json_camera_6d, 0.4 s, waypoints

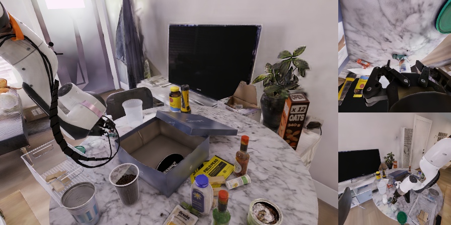R -332 95 964, 16 53 83, -98 -2 19, 87. Camera 578, -7 -88 -47
{"arm": {"position": [-0.332, 0.095, 0.964], "rotation": [-0.117, 0.848, -0.517, -0.981, -0.018, 0.194], "gripper": 0.087}}

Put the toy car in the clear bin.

{"arm": {"position": [-0.320, 0.125, 1.018], "rotation": [-0.189, 0.851, -0.490, -0.964, -0.064, 0.260], "gripper": 0.087}}
